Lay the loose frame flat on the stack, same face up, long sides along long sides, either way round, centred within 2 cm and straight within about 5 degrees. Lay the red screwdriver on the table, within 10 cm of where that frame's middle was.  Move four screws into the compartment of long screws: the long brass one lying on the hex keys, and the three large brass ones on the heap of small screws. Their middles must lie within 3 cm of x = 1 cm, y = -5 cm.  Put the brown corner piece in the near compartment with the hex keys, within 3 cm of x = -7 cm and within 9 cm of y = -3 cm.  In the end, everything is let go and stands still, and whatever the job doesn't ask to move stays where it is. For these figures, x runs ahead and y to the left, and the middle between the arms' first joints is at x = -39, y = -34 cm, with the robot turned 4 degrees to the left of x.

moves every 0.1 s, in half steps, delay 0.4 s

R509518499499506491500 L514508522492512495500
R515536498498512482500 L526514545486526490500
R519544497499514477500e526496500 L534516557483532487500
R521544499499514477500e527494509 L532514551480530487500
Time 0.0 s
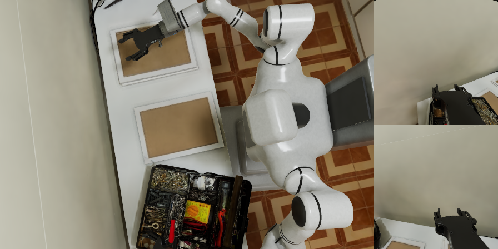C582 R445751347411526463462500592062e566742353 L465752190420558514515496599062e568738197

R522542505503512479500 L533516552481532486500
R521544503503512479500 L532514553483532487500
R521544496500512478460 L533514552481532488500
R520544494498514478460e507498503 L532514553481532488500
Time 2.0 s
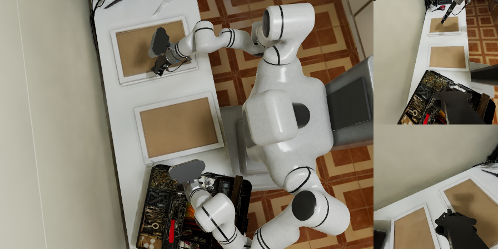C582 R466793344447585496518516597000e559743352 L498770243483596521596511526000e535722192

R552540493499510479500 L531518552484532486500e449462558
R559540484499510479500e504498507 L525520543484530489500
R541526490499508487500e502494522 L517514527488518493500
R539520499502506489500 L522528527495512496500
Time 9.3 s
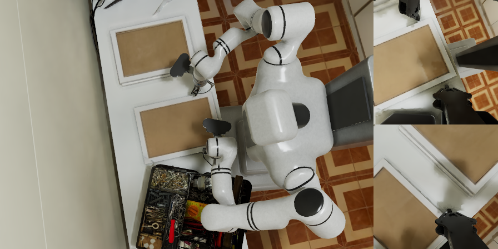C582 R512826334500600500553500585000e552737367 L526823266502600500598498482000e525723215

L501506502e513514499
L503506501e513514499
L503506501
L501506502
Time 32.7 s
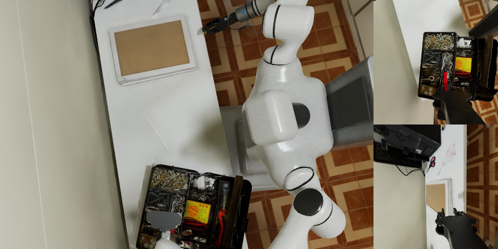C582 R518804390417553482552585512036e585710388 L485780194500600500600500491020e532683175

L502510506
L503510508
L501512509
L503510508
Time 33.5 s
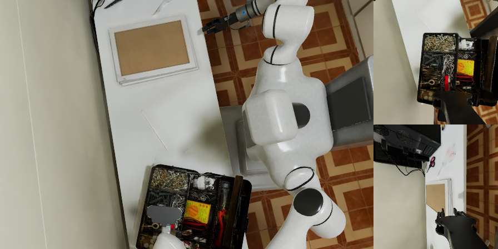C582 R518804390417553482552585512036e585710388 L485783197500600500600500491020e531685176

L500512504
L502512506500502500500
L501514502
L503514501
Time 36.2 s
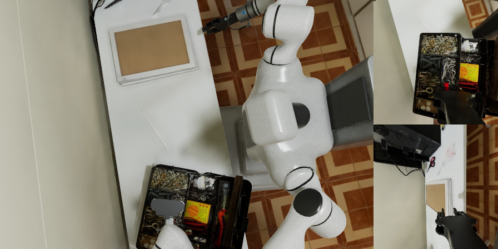C582 R518804390417553482552585512036e585710388 L486791201499600500600501491020e530689177

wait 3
L500500500500500500480
L500500500500500500480
L500498500500500500488
L500498500500500500488
L500500500500500500488
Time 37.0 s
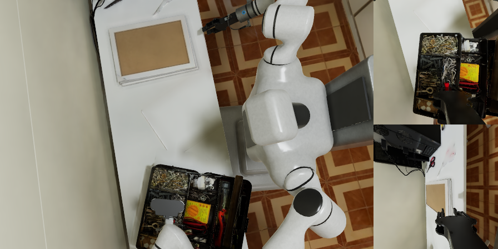C582 R518804390417553482552585512036e585710388 L486791201499600500600501491017e530689177

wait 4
L500472500
L498444501
L500446526499504503490
L509462551499508503490
L512478552500510500490
L510488553500508500490
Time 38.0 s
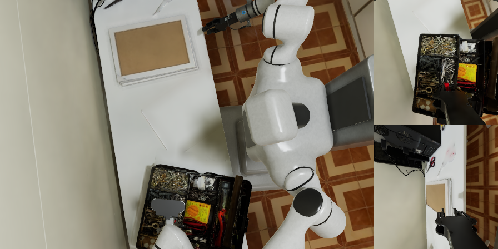C582 R518804390417553482552585512036e585710388 L487788202500600500600500491013e530688177

L513498565500510500490
L518502576502514499490
L512502552500508500490e483518518
L511502550500508500490e482518521
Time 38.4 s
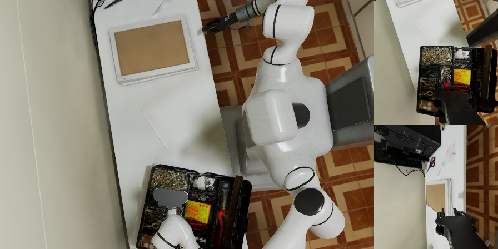C582 R518804390417553482552585512036e585710388 L488781210499600500599501488013e528684178

L515502561500510500490
L519502578502512499490
L513502551500510500490
L513502551500510500490
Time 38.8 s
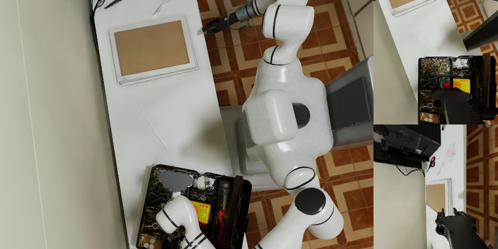C582 R518804390417553482552585512036e585710388 L491781222499600500598501482013e524685182

L514502560500510500490
L518500576502512499490
L513500551500508500490
L513502551500508500490
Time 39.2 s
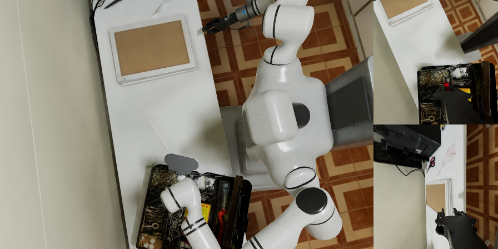C582 R518804390417553482552585512036e585710388 L494781233499600500597501477013e519687188

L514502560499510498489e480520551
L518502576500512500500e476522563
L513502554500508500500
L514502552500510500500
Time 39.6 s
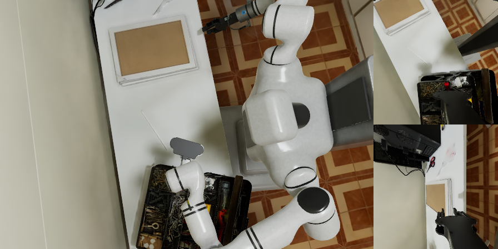C582 R518804390417553482552585512036e585710388 L496781245500600500596500472006e515689196

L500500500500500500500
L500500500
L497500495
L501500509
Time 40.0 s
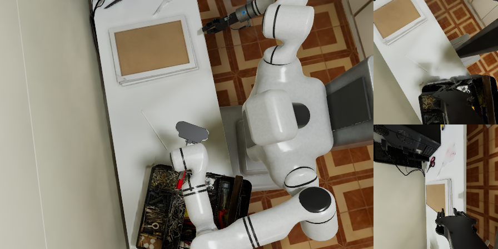C582 R518804390417553482552585512036e585710388 L499781256500600500594500466000e512691205

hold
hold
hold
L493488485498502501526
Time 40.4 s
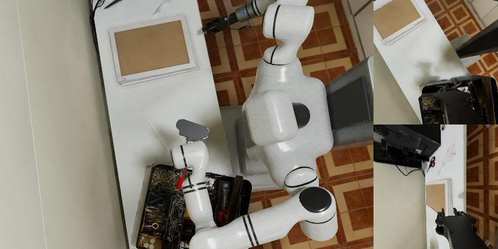C582 R518804390417553482552585512036e585710388 L499781257500600500594500466000e511691206

L488478470498502501526
L485478455504498500521
L484486449510496496505
L483496444511494495500
L485502450511494495500
L489504457510494496500
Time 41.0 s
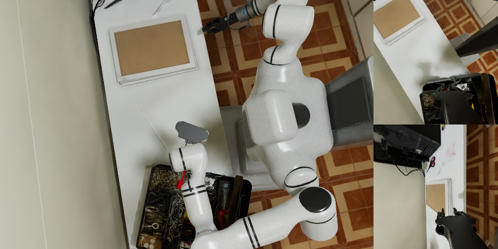C582 R518804390417553482552585512036e585710388 L498778254500600501593501464023e512690203

L492502477505496497500
L495502482503498498500
L494502483506498498500
L493502478505496497500
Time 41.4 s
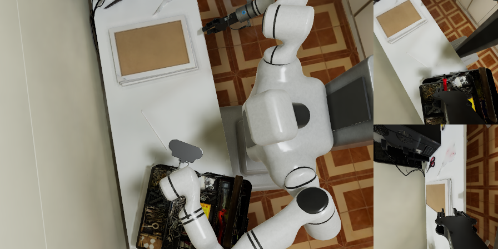C582 R518804390417553482552585512036e585710388 L495778245503600508594500465026e517689192

L495500482
L498500485503498498500
L498502485
L494502483504498500500
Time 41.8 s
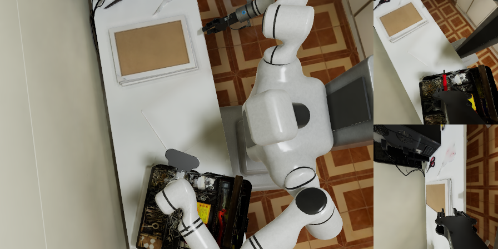C582 R518804390417553482552585512036e585710388 L494778241504599512594500466026e520690188

L495500489
L497500492
hold
hold
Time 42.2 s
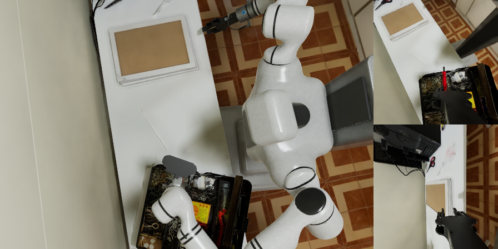C582 R518804390417553482552585512036e585710388 L493778238505599514594500467026e522690186

hold
L502504503
L504506510500498500500
L504508510
L506508510
L505508511500498500500
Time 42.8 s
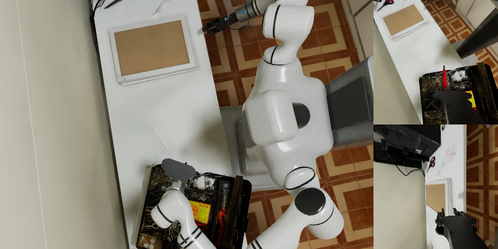C582 R518804390417553482552585512036e585710388 L492778237505599515595500468026e523690185

L505508511
L504508510
L506510510
L506508510
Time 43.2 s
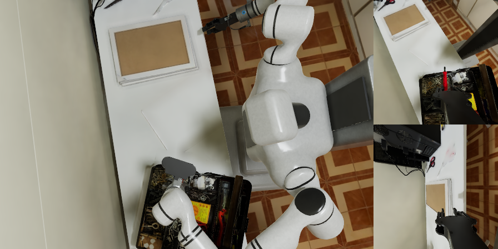C582 R518804390417553482552585512036e585710388 L493779239505599516595500469026e522691185

L505508508499500498500
L504510510
L503510508
L503512505
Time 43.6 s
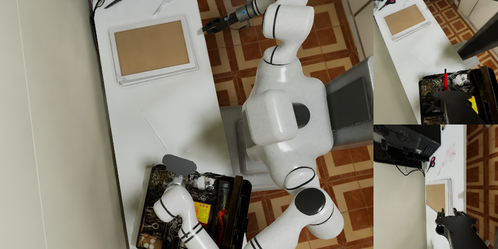C582 R518804390417553482552585512036e585710388 L494781241505599516595500470026e522692186

L502514503
L504512502
L504512502
L501516502
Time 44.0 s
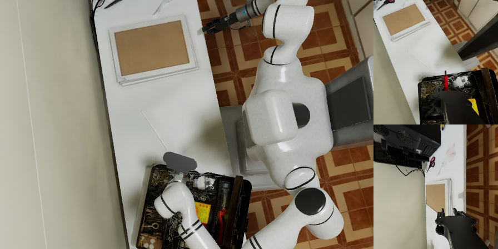C582 R518804390417553482552585512036e585710388 L494782242505599516595500470026e521693187

L503514501
L503514501
L503516501
L503514501
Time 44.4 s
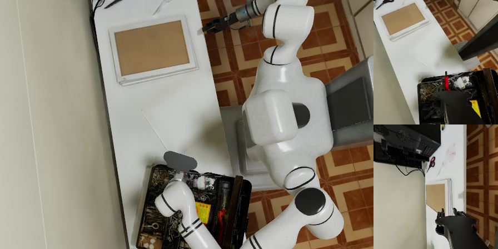C582 R518804390417553482552585512036e585710388 L494785243505599516595500470026e521694188

L503506501
hold
hold
hold
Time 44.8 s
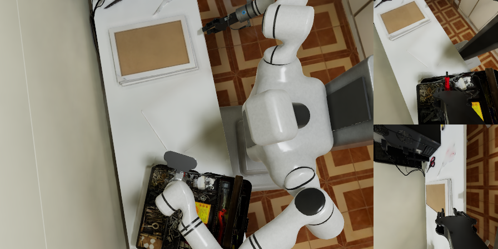C582 R518804390417553482552585512036e585710388 L494787243505599516595500470026e521696188

hold
L502502499500498500475
L500502500500498500475
L500500500500500500484
L500500500500500500484
L500500500500500500484
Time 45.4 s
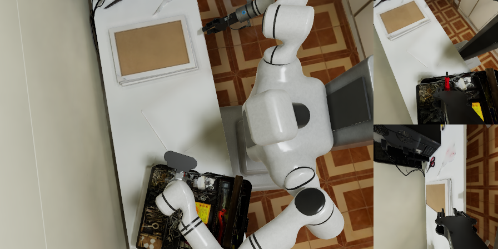C582 R518804390417553482552585512036e585710388 L494787243505599516596500470022e521696188

L500500500
L500500500
hold
L500500500
L503474505
L504448510
L505458537496506505490
L510484557490510506490
L519496575489516505490
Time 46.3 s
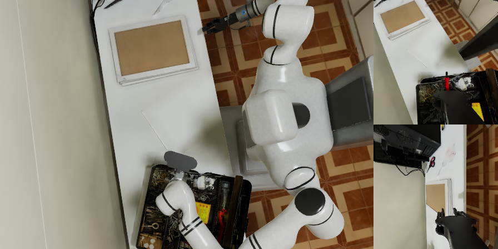C582 R518804390417553482552585512036e585710388 L495787243505599515596499471018e521696189

L512496552495512503490
L512500552495510503490
L513506558490510504490
L519506578490514504490
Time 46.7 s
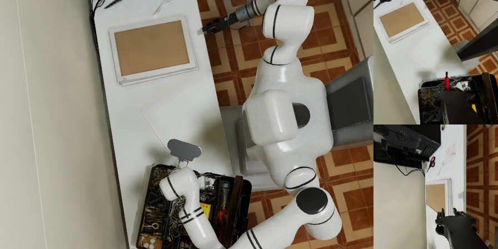C582 R518804390417553482552585512036e585710388 L497781251504599510595500469018e517693194

L512504552493510504490e485512562
L509522544497508502490e494524551
L508542547496504500490
L513550558496506500490
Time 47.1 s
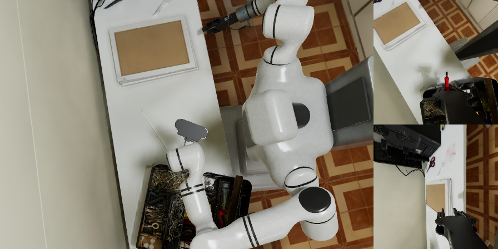C582 R518804390417553482552585512036e585710388 L499782262502600505593500462018e511693206

L510528539
L506538525
L498558520
L503570524
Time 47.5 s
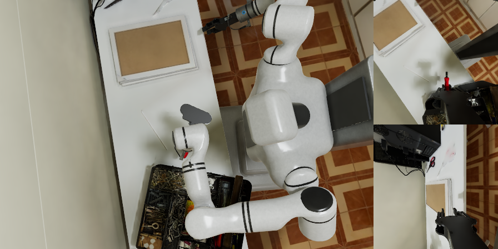C582 R518804390417553482552585512036e585710388 L501788271500600500591500458018e510697218

L505544518
L504546517
L498560520
L504568521
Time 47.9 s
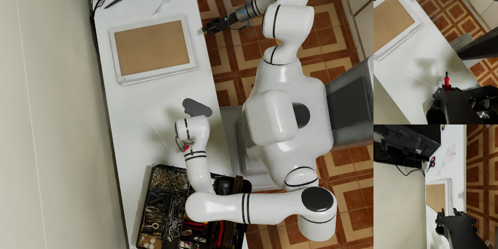C582 R518804390417553482552585512036e585710388 L501797276500600499590500457018e511702226

L505544518
L505538511
L501540509
L503538508
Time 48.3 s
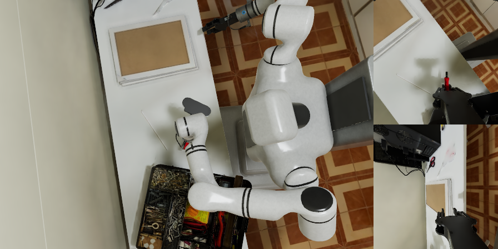C582 R518804390417553482552585512036e585710388 L501808279500600500590500457018e513708231

L502530511e507502522
L502520506e501496516
L499514506
L499514503
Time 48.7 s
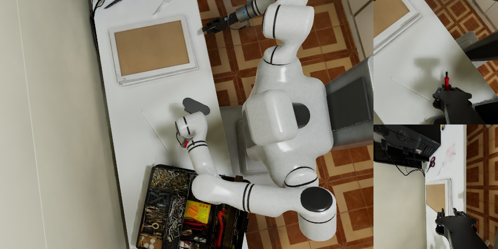C582 R518804390417553482552585512036e585710388 L501817281500600500590500457018e516712235

L501516502
L501514502
L501514502
L501514502
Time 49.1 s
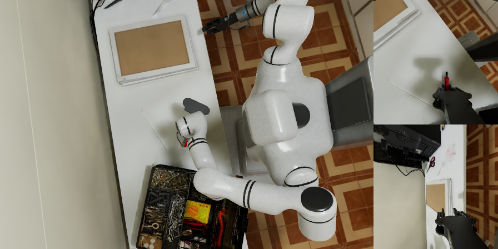C582 R518804390417553482552585512036e585710388 L501821282500600500590500457018e517713238

L501510502e501496509
L501506502e497492507
L497500502
L496498500
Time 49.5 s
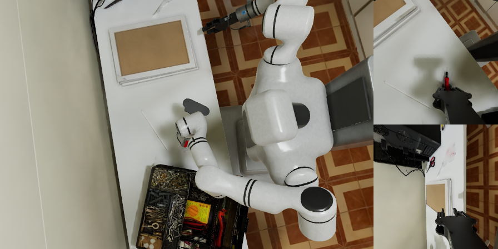C582 R518804390417553482552585512036e585710388 L501824282500600500590500457018e518714239

hold
hold
hold
hold
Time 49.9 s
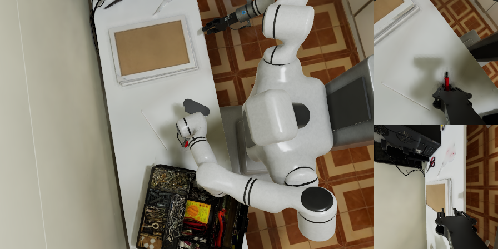C582 R518804390417553482552585512036e585710388 L502825282500600500590500456018e518713240

hold
L500500500500500500514
L500500500500500500510
L500500500500500500508
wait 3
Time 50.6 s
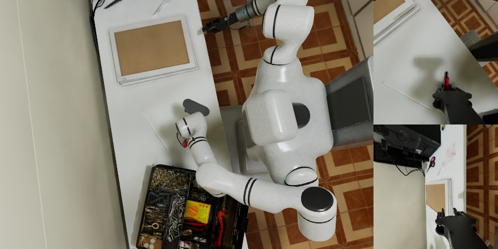C582 R518804390417553482552585512036e585710388 L501825282500600500590500457022e518713240

L500470500
L500438500
L498416485
L497408469
L496402457
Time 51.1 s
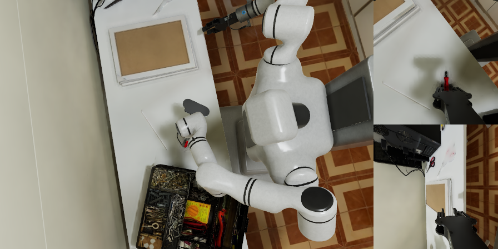C582 R518804390417553482552585512036e585710388 L502824282500600500590500457026e518712239

L495398451
L495400444
L495402439
L490418421498496501500
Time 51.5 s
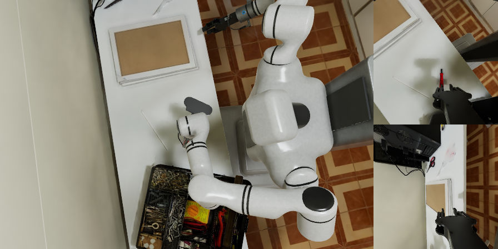C582 R518804390417553482552585512036e585710388 L503807280501600500590499457026e512703231

L484436404497492499500
L481466403496488498500e517486418
L480488416498488497500e521502432
L486500421497488495500
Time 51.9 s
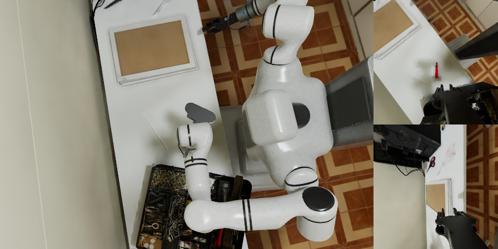C582 R518804390417553482552585512036e585710388 L504788269501600500590499457026e509691218

L491500452498490497500
L489500453498492497485
L487502439500492496485
L481504422498488497490
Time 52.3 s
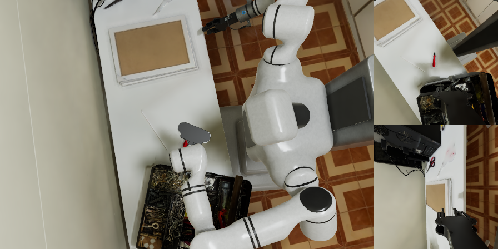C582 R518804390417553482552585512036e585710388 L500781252503600499592497462026e511687204

L489502450498492497500
L489502453498492497500
L489502441500490496500
L484504423498486497500e526508462
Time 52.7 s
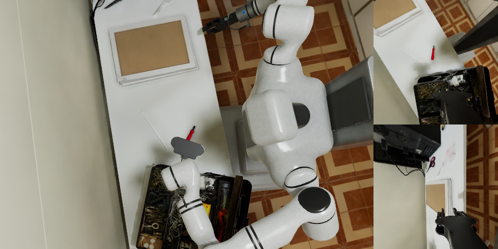C582 R518804390417553482552585512036e585710388 L498781241506600498594494467013e514686196

L491502452498492497500e517510478
L492506450498492497500
L489504441500492496500
L487504428497488495500
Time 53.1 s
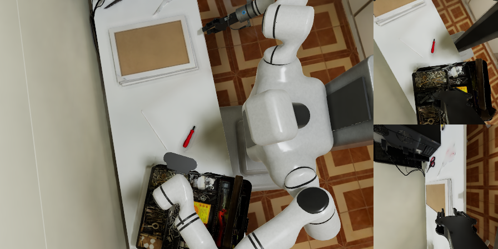C582 R518804390417553482552585512036e585710388 L495782230508600498596492472013e518686191

L491502452498490497500
L492502462501494497500
L494502464501494497500
L494502461499492498500
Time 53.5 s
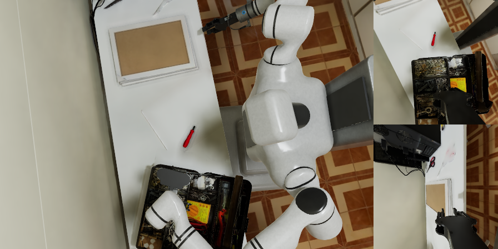C582 R518804390417553482552585512036e585710388 L493782219511599497597489477013e521687186

L496502472
L497502476499496498500
L497502481
L498502482
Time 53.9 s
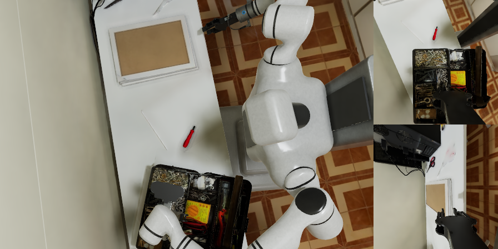C582 R518804390417553482552585512036e585710388 L491782211513599497597487481013e522686184

L499502484499498498500
L499502484
L499502484499498498500
L501502490
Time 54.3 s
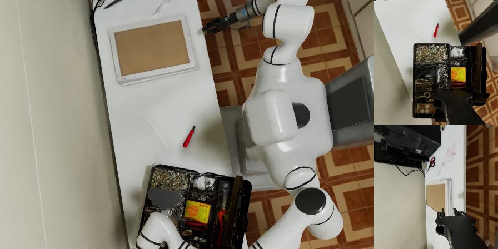C582 R518804390417553482552585512036e585710388 L490783207513599497598487483013e523686184

L501502494
hold
hold
hold
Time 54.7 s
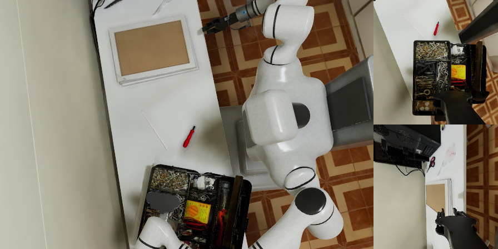C582 R518804390417553482552585512036e585710388 L489783204514599497598486484013e523686183

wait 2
L502504503
L504504510
L503504512
L501506513
L500506512
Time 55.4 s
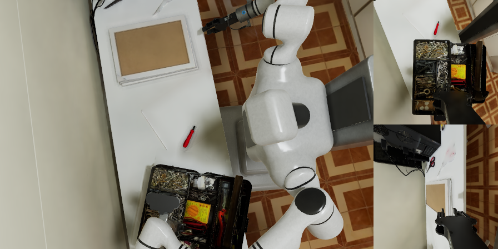C582 R518804390417553482552585512036e585710388 L490783204514599497598486484013e523687184

L500506512
L500508507
L500512504
L502512503
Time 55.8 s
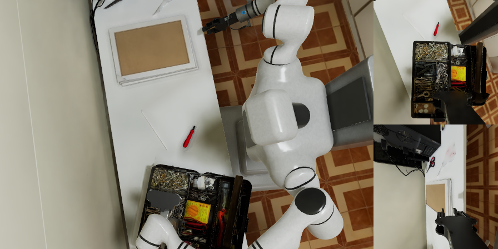C582 R518804390417553482552585512036e585710388 L490784206514599497598485485013e523687184

L503514501
L503514501
L502514499
L502514499
